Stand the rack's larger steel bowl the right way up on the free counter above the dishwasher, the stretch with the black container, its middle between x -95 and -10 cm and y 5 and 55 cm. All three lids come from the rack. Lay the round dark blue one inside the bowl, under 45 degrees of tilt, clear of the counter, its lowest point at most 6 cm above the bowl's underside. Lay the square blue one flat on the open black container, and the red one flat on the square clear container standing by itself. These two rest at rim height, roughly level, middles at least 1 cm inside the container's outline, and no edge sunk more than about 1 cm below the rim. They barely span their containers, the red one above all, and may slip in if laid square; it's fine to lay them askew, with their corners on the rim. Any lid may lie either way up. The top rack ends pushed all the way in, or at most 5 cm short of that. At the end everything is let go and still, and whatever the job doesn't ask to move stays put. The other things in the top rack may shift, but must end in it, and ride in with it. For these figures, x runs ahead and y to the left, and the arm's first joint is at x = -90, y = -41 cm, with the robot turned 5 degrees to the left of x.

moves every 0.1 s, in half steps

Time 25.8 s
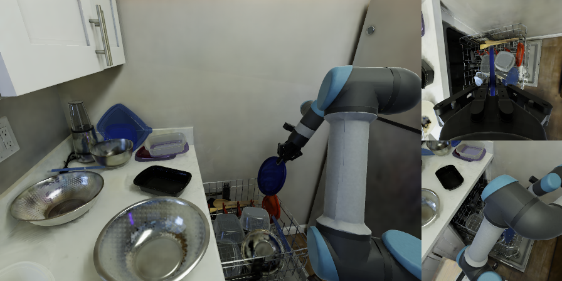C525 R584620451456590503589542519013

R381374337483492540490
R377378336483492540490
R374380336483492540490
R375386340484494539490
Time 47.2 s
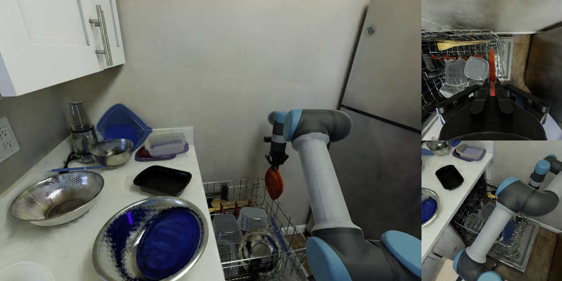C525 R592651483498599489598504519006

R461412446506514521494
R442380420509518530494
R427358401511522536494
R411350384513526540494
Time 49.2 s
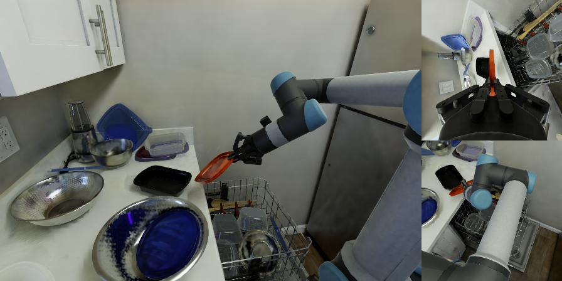C525 R521589403430563533562577483006

R351446340511526544494
R351448340511526547494
R347450339511526547494
R344452336511524544494
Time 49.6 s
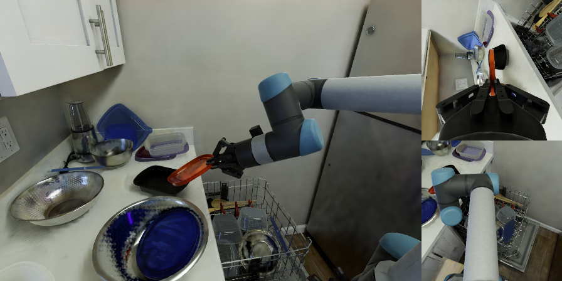C525 R502583384424548544545587482006

R342456333510522543494
R342460330507518534494
R341464329505516528494
R339470327505510520494
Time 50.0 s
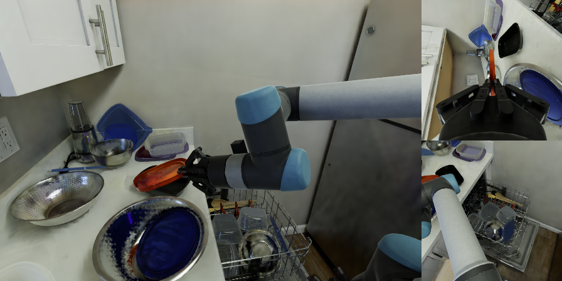C525 R483578365422535552531593482006

R338474329502508514494
R336480327503504509494
R335486329
R333492330
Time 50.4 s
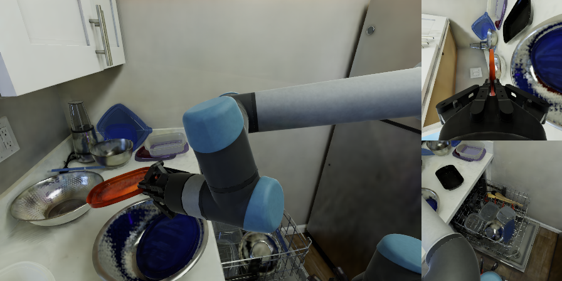C525 R464575345422531554526595482006

R335498331
R333506333
R333512333
R335526337
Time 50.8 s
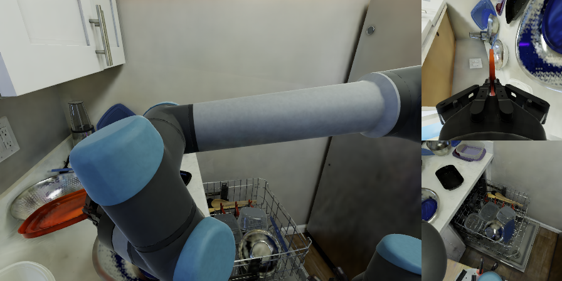C525 R444575326422531554526595483006

R334538340
R345550352
R355560365
R385558394
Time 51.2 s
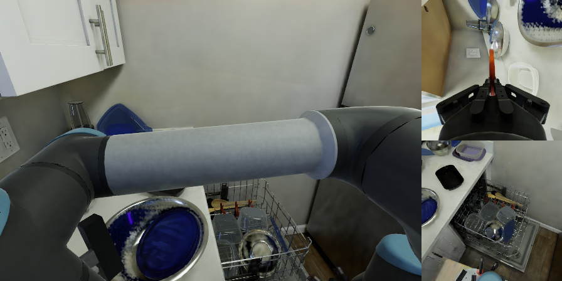C525 R424580308422531554526595483006

R410552418
R442538447
R466526466
R482516481
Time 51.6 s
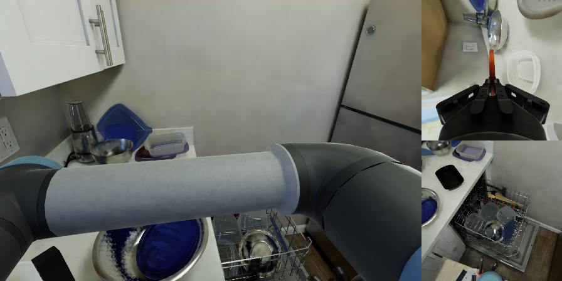C525 R416585300422531554526595483006

R490510490
R495506494
R497504497
R499504499
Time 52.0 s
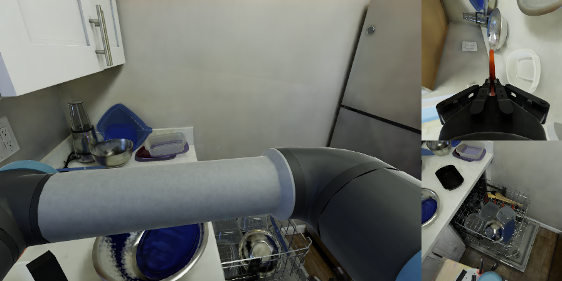C525 R415585300422531554526595483006

hold
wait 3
R496514504
R493530507500498503494
R485564514
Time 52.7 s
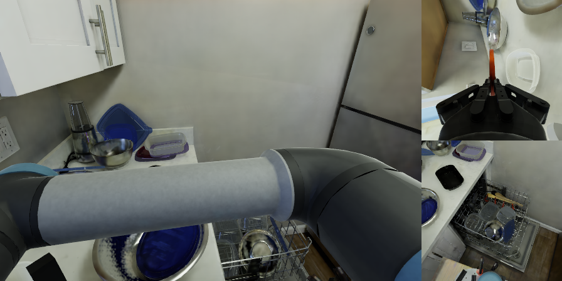C525 R415587300422531554525595483006

R480596519503496506494
R480610519
R484618518
R490604512
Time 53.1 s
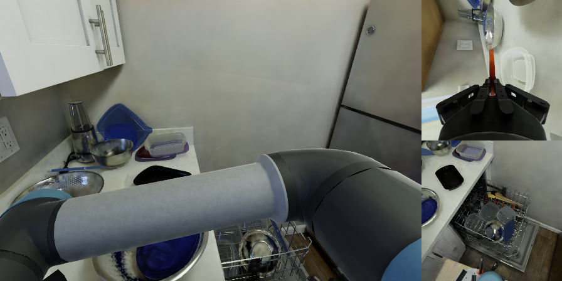C525 R412599301420529553523596484006

R494588508
R497566506
R498546504
R500530503
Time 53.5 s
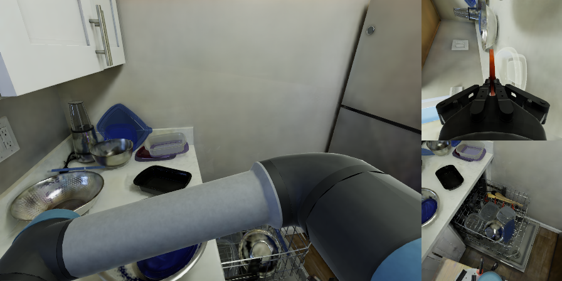C525 R412607302420528553523596484006

R500518503
R501510504
R501506504
R500504503
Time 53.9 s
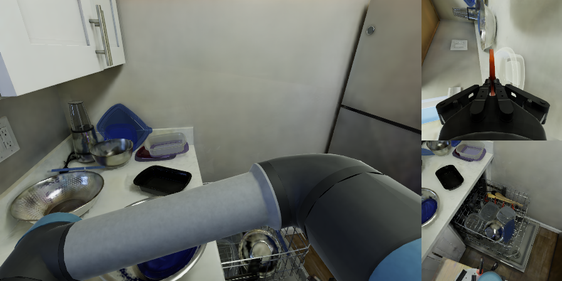C525 R412609302420528553523596484006

hold
hold
hold
hold
R500498500500500500514
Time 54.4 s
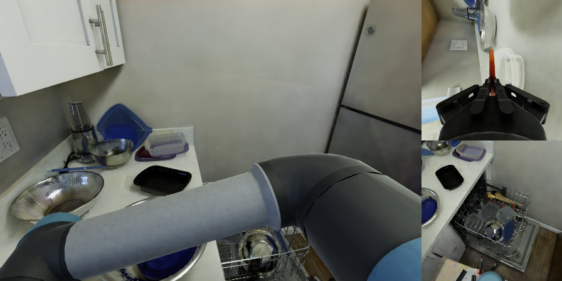C525 R412609302420528553523596484006

R500498500499500499514
R500502500495500491514
R499506501491500484514
R499514501480500470505
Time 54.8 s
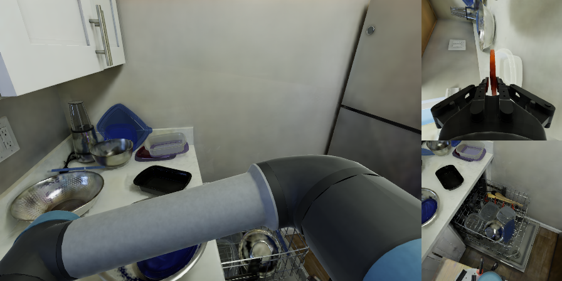C525 R412610302421532553527595483020

R496522501470500456500
R500526500465500448511
R504528499460500442511
R514524492464502449510
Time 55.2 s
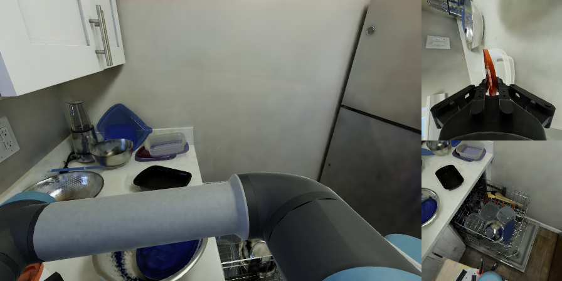C525 R411613302430554547545584471025

R524520488470502456510
R538506479478502471500
R546494473486502483500
R562472478493500490500
